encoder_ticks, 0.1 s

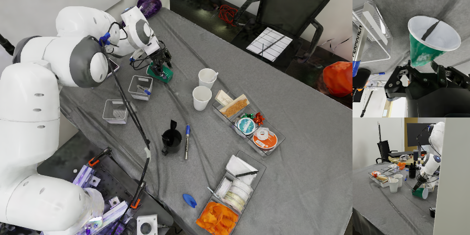R joints 29 53 -8 -80 -28 124 116, 682 183 57, 11 -48 -87, 97 26 -2, 68. Camera 182 -291 894, 35 29 -89, 64 -77 0
2381,2656,1960,1134,1728,3460,3363,68

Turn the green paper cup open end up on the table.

2395,2681,1955,1165,1727,3453,3386,68
